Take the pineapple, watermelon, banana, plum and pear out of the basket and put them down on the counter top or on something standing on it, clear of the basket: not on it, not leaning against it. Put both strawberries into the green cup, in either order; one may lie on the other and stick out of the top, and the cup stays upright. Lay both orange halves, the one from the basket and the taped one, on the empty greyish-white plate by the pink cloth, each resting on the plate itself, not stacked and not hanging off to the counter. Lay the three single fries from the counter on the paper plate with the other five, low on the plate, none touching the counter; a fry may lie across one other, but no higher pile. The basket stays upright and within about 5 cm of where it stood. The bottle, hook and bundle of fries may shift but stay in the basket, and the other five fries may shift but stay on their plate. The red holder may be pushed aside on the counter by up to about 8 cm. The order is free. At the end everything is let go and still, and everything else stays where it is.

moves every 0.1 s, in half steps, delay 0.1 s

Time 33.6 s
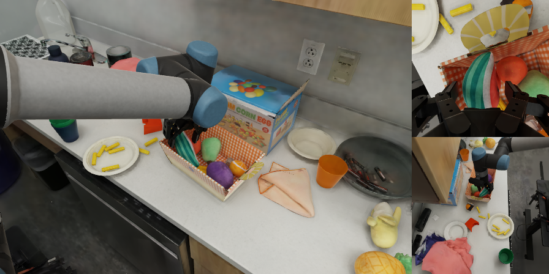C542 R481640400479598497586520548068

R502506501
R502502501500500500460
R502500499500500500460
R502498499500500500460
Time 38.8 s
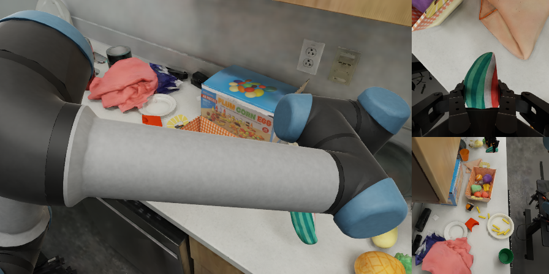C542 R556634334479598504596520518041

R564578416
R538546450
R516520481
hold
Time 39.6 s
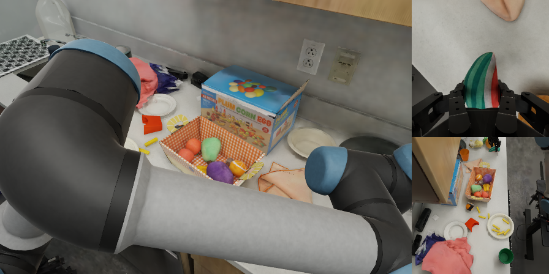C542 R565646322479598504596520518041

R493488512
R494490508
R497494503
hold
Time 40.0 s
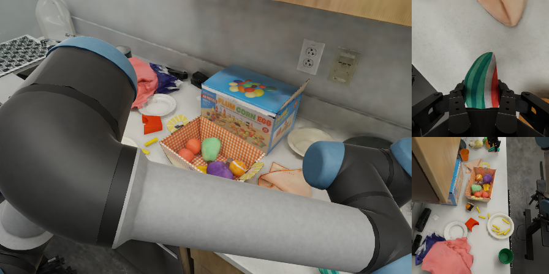C542 R564644324479598504596520518041

hold
R501502496
R501504496
R501504498
R501504498
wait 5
R500508500
R500514500
R500516500
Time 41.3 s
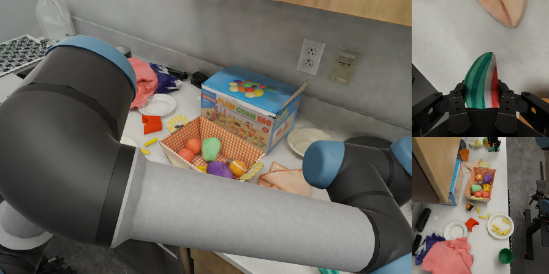C542 R564644324479598504596520518041

R500518500
R500516500
R500514500
R500510500500500500525
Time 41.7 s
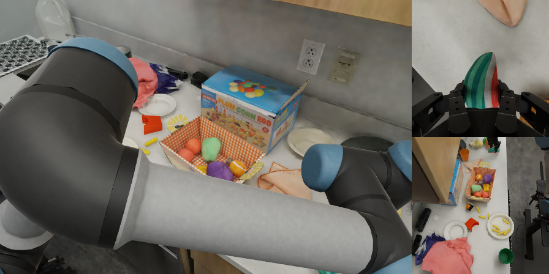C542 R564646324479598504596520518041

R498506501500500500525
R502488499500500500525
R506470498500500500525
R510456499500500500538
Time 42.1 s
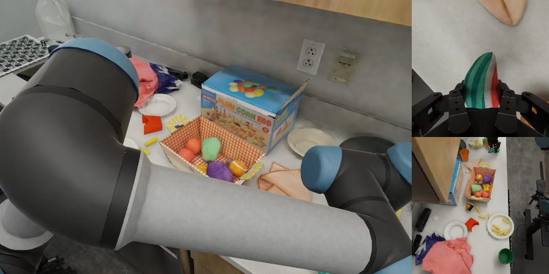C542 R564647324479598504596520518057

R512446499500500500523
R510452499500500500514
R506462498500500500514
R504472499500500500505
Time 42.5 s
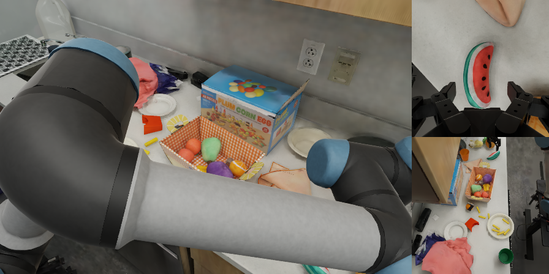C542 R565642323478598504596521518080

R502480499
R502484499
R502486499
R500488500
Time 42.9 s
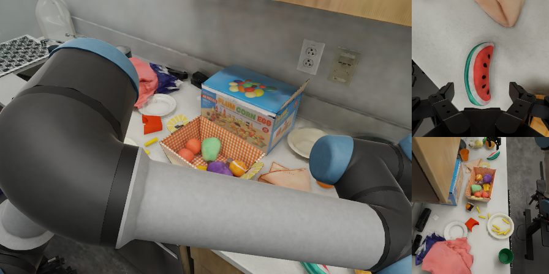C542 R565641323478598504596521518080

R500490500
R500494500
hold
hold
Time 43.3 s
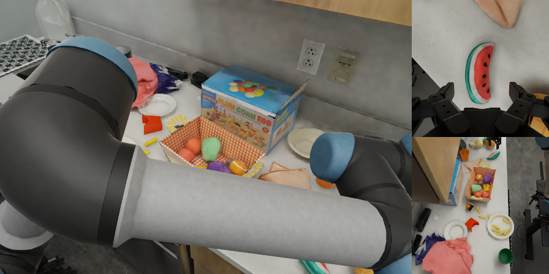C542 R565640323479598504596520518080

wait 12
R489498522498494501500
R462488579495474504500
R417470656490446509500
R359448734483414513500
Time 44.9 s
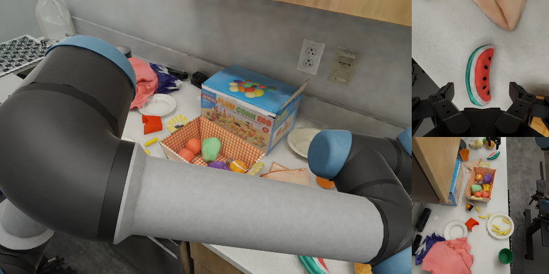C542 R563639328478597502595521523080

R374450705485424513500
R331434738481406514500
R370446675486430510500
R331434698482416511500
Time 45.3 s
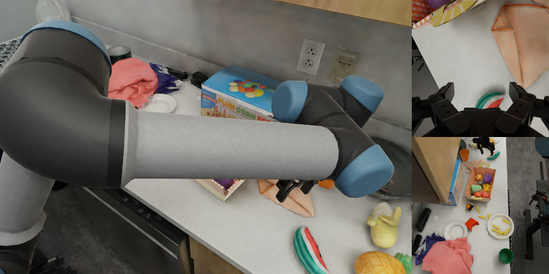C542 R546634355474596486580529553080

R368446646488436508500
R339438661484424509500
R331436653484422509500
R348442631486430508500
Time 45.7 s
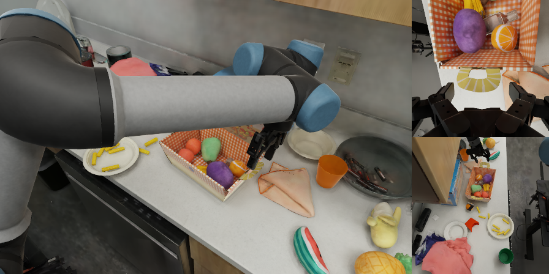C542 R529628375476593473560536572080

R385454594489448505500
R427466558492468502500
R460476530496484501500
R479482514498492501500
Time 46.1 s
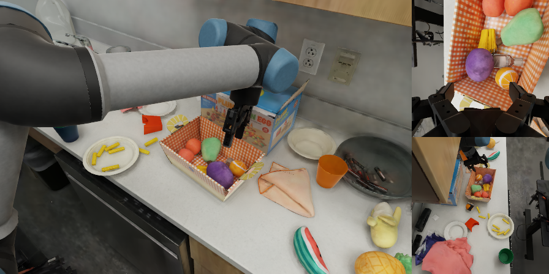C542 R516624385481591464543541581080

R490486507
R495488504
R497490503
R499492502
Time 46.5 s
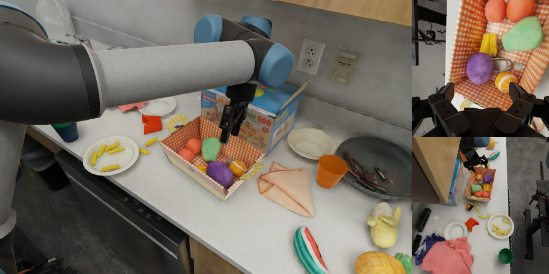C542 R514623386481591463541541581080

R500496500
hold
hold
hold
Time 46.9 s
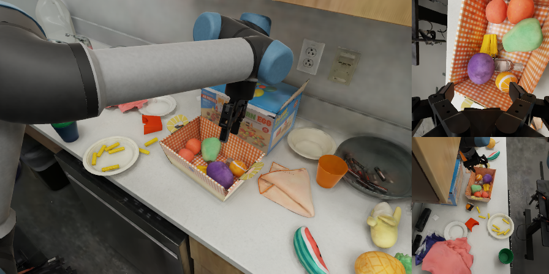C542 R514622386481591463541541581080

hold
R500512494
R501522487
R500532484
R497540480
R494544479
R492546479
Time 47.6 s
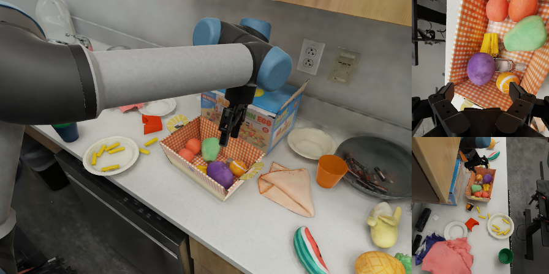C542 R514626385481591464541541581080

R492546479
R493548481
R493548481
R493548481
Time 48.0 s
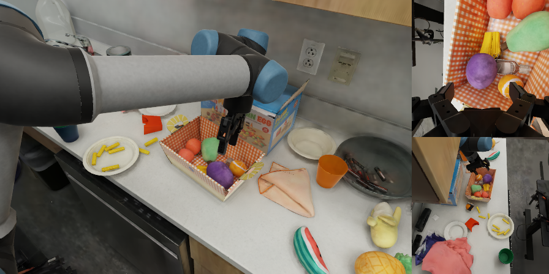C542 R513631382481591464541541581080

R493548481
R490546480
R490546480
R490546480
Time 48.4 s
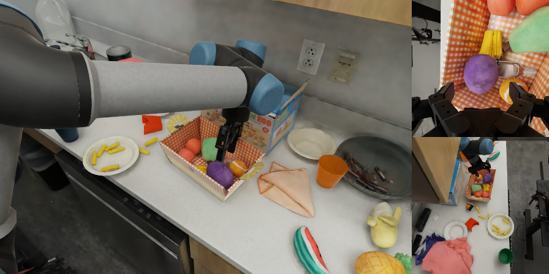C542 R512637380481591464541541581080

R490548480
R493548481
R493548481
R493548481
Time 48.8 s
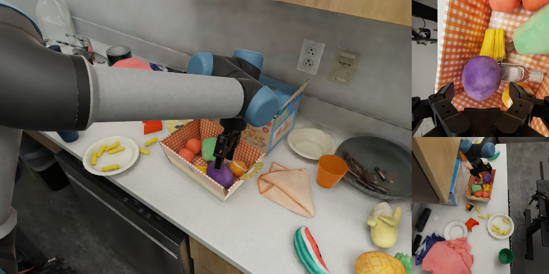C542 R511642378481591464541541581080

R493544481
R493540483
R494534485
R494528487
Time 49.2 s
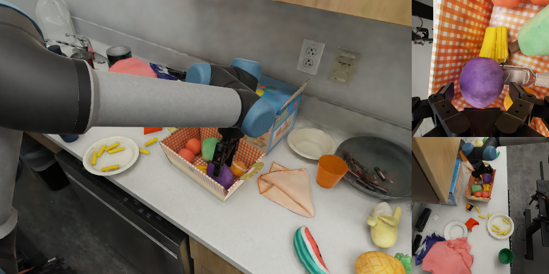C542 R510647376481591464541541581080

R495524491
R496518493
R498514494
R499512496
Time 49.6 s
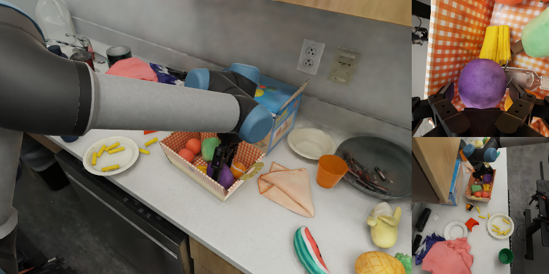C542 R509649375481591464541541581080

R499508496500500500460
R499508498500500500460
R499506498500500500460
R499506498
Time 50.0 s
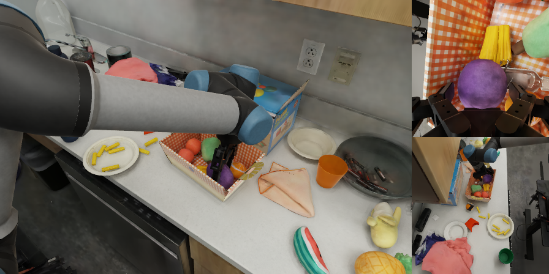C542 R509649375481591464541541581069

R499504498500500500460
R499502498500500500460
R500502500500500500460
R500500500500500500460
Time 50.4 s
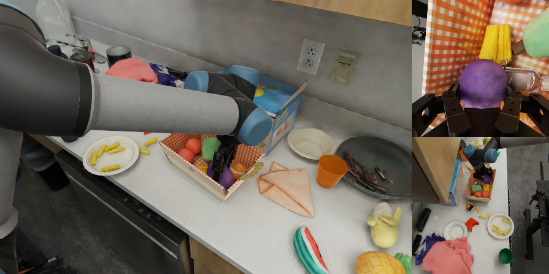C542 R509650375481591464542541581055

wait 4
R500478500
R500456500
R500410500
R500370500
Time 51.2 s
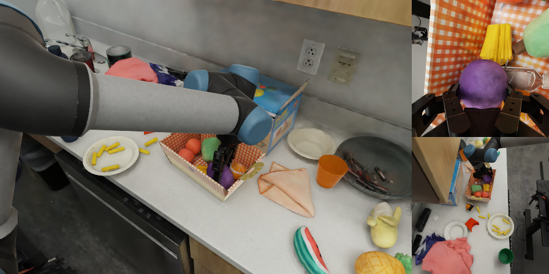C542 R509647375481591464541541581055

R503354497
R505350495
R509370489516500489490
R515392486528500480490
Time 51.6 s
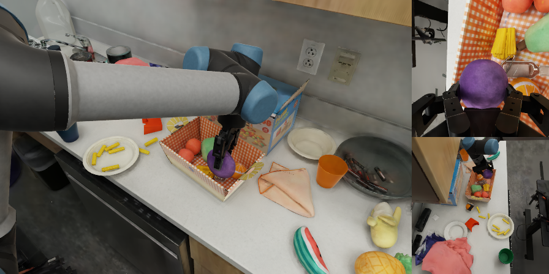C542 R510631374482591464542540581054

R519412480542500472490
R522428475549500466490
R528432467545504469490
R531430462541510474490
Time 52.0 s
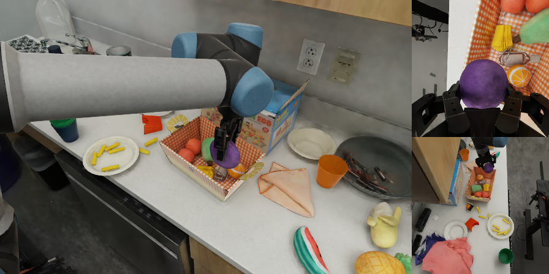C542 R512621372492598480545521587054

R543410445529522486490
R553390429522534496490
R562374416518542505490
R566362407515548510490
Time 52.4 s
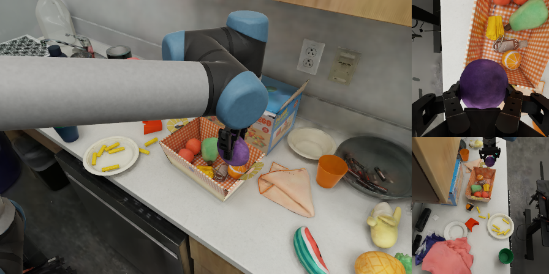C542 R518611365496600492555508583054

R551390428511538509490
R541406439508532508490
R532424452506526507490
R522446467504518505490
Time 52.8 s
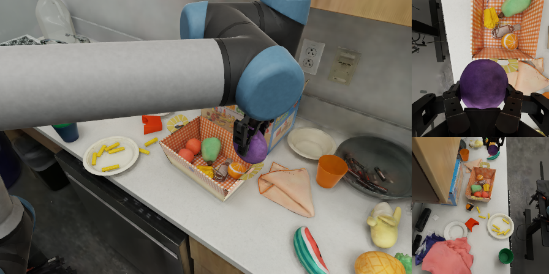C542 R524598356492600498567507574054

R515464479503512503490
R508480490501508504490
R503488495
R502494499
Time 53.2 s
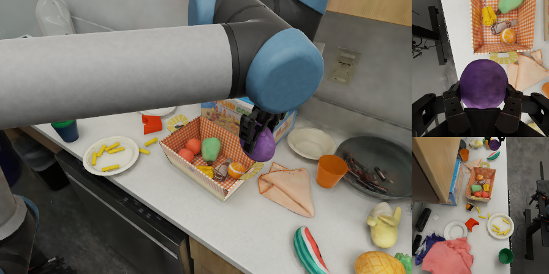C542 R526594353491600499570507571054

hold
hold
R513532494497506505490
R537614475488520516490
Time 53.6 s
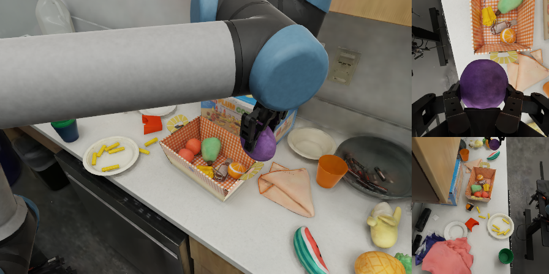C542 R526594353490599499571508570054

R560720446474538528490
R555706450476536525490
R554772427466546534490
R536710442472536526490
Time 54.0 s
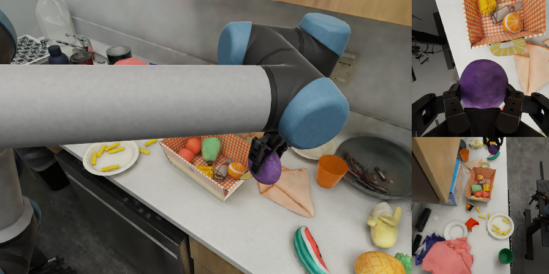C542 R533615348479597493578521559054

R527738432469538529490
R514710438472534524490
R508660452478524519490
R501608466485516513490
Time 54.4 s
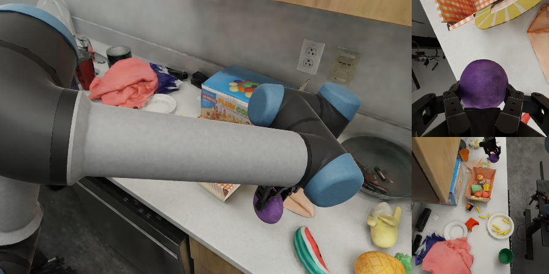C542 R536641341466593485583537542054

R499562482491508507490
R497532490495504504490
R498518494
R499510496
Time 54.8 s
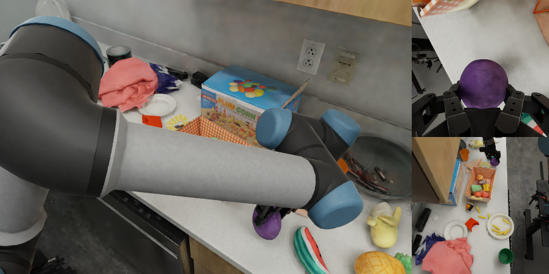C542 R536648338463591483583541538054

R499506498
hold
hold
hold
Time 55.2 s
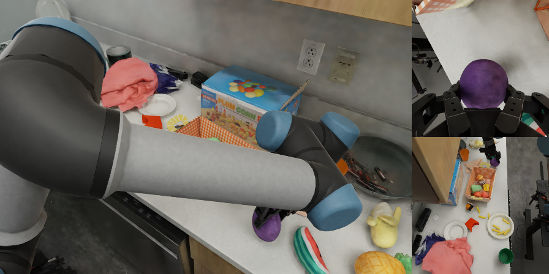C542 R536649338462591483583541538053

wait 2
R500502500
R500508500
R500512500
R500516500
R500516500
R500514500
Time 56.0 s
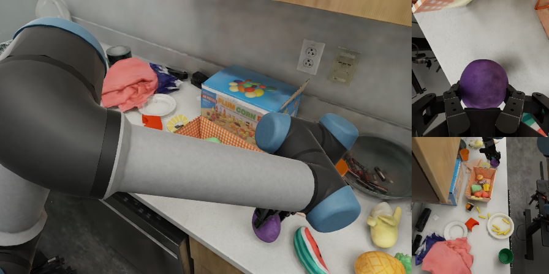C542 R536651338463591483583541538053

R498510501502500499527
R498508501500500500527
R505490505500500500527
R512472507500500500527
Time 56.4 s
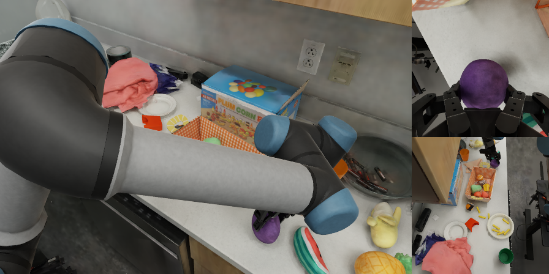C542 R536652338463591483583541538056

R521434517500500500509
R528402527502502499494
R511380547502510491484
R491366567503520482484
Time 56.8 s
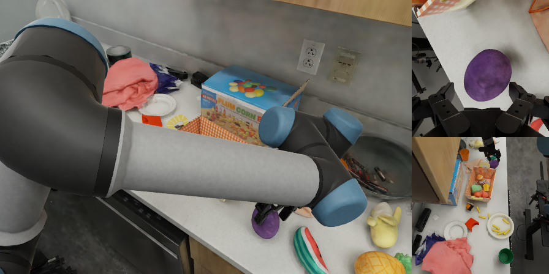C542 R538644340463591483583541537070

R472364578506528476495
R458364586507532471500
R457384576505530474500
R460406565506526478500
